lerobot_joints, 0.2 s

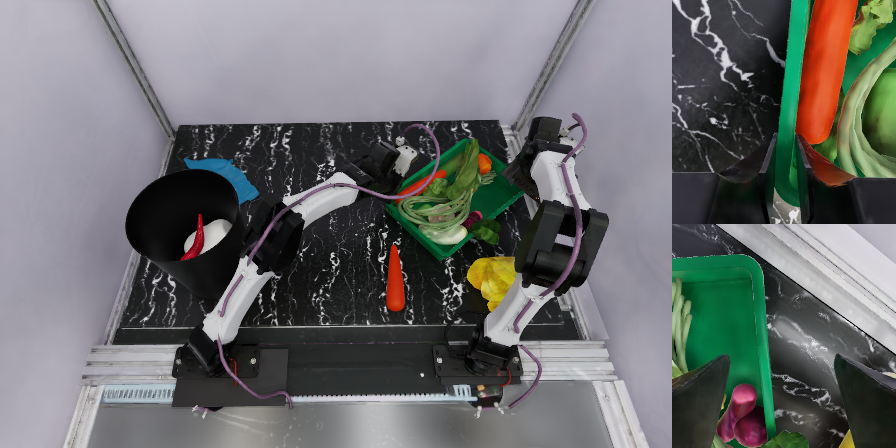R joints -18 105 86 -42 22 30, 396 -477 131, 33 -49 -81, -81 -58 3, 85. L joints -44 141 120 -22 2 0, 449 -136 60, 50 -53 -68, -71 -70 3, 16. Camera -183 8 936, 52 1 -86, 0 -100 -2
{"right_j1.pos": -17.8, "right_j2.pos": 104.7, "right_j3.pos": 85.6, "right_j4.pos": -41.6, "right_j5.pos": 21.8, "right_j6.pos": 30.4, "right_grip.pos": 98, "left_j1.pos": -44.3, "left_j2.pos": 141.1, "left_j3.pos": 119.6, "left_j4.pos": -21.7, "left_j5.pos": 2.1, "left_j6.pos": -0.4, "left_grip.pos": 18}

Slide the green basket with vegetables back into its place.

{"right_j1.pos": -17.2, "right_j2.pos": 106.8, "right_j3.pos": 87.1, "right_j4.pos": -38.5, "right_j5.pos": 20.6, "right_j6.pos": 28.8, "right_grip.pos": 100, "left_j1.pos": -44.2, "left_j2.pos": 141.5, "left_j3.pos": 120.6, "left_j4.pos": -22.3, "left_j5.pos": 2.1, "left_j6.pos": -0.3, "left_grip.pos": 0}
